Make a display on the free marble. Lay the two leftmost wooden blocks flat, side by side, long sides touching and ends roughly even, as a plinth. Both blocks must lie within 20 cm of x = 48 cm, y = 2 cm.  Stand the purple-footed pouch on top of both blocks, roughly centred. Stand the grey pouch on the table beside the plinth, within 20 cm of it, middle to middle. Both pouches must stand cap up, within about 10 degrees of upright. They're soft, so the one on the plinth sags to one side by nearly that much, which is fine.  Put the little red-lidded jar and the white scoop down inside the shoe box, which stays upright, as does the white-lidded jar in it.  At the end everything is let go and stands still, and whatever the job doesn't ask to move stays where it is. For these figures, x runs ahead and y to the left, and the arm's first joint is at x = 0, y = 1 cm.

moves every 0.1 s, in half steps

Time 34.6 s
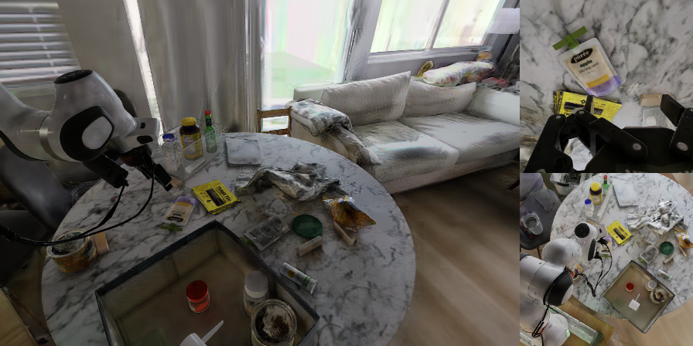C535 R430616402519595526420499560089e382477314

R481534590503504494500
R485530576504502496500
R484532580503502494500
R487532578503502494500
R487532576503502494500
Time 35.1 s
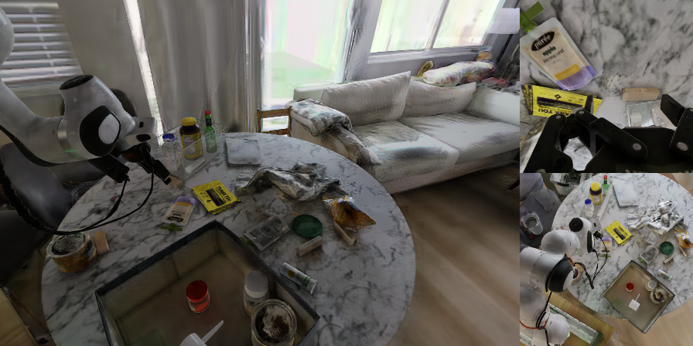C535 R425621416521593530420499560089e382482324

R487530572501502494500
R495524555501502494500
R498520546501502494500
R502516540501502494500
R503514536499502494500
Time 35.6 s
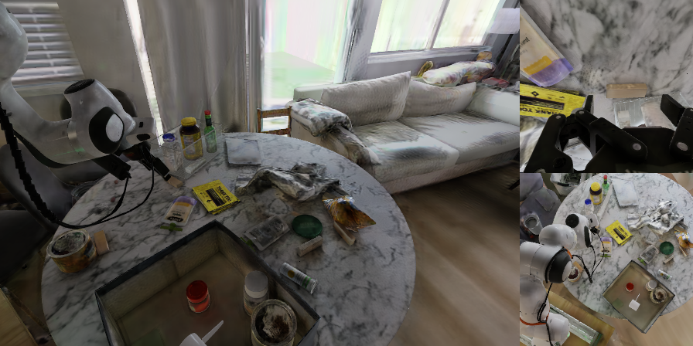C535 R421624424522592532420498560089e380486331

R503514532499502494500
R503512530
R503512526
R503512526
R502512524499502494500
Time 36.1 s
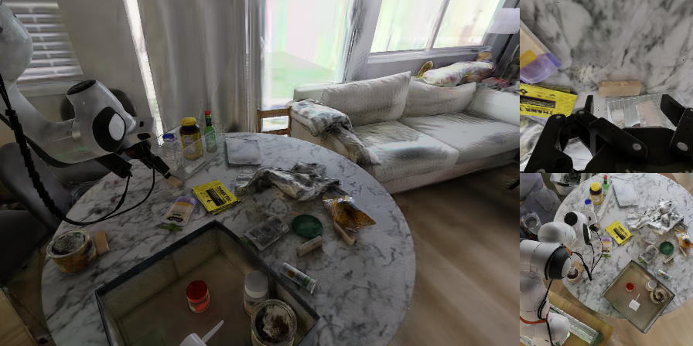C535 R420625428522592532420498560089e379488334

R504510518
R505508514
R505506510
R509504507
R509504507
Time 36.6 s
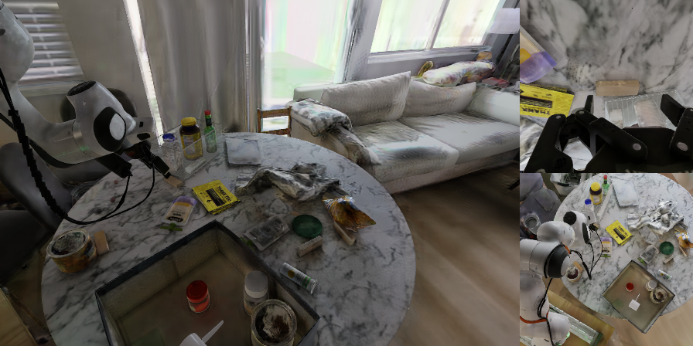C535 R420626430523592532420499560089e378489335

R509504507
R507504505
R502504504
hold
hold
